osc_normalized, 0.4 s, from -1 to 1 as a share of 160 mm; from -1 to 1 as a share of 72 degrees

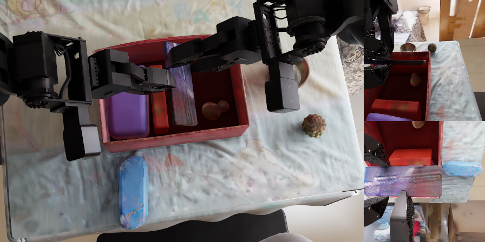R 455 -11 205, 2 72 -70, 2 70 72, 55. L 421 15 222, -1 -70 -72, 2 72 -70, 7. Camera 200 24 1014, 19 -3 -98, -14 -99 0

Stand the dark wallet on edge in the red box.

[-0.004, -0.001, -0.004, 0.000, 0.000, 0.000, 0.02, -0.004, -0.002, -0.004, 0.000, 0.000, 0.002, 1.00]
